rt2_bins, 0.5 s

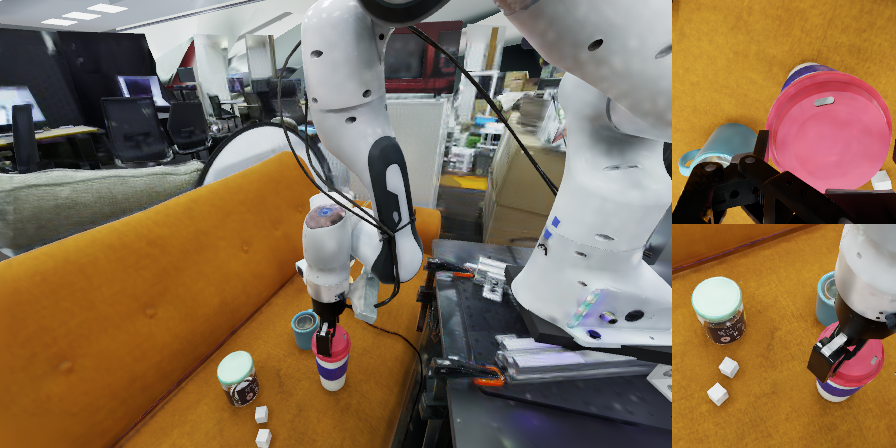R 418 15 186, 2 -5 -100, -6 100 -5, 89. Camera 279 424 732, 24 -85 -48, -97 -25 -4

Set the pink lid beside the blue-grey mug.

0 128 127 134 128 128 128 69
